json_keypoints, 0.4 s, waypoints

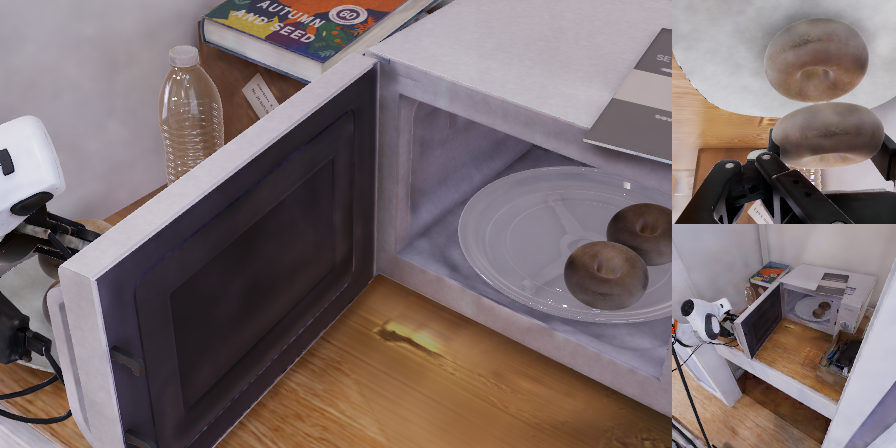R 615 319 69, 70 14 -70, -18 98 2, 65. Camera 117 -334 641, 66 48 -57, 59 -81 0
{"arm": {"points": [530.9, 302.8, 152.9, 622.8, 277.8, 68.5, 607.9, 361.0, 70.0]}}

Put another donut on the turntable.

{"arm": {"points": [521.1, 298.5, 170.8, 608.4, 292.5, 85.8, 600.3, 335.8, 85.9]}}
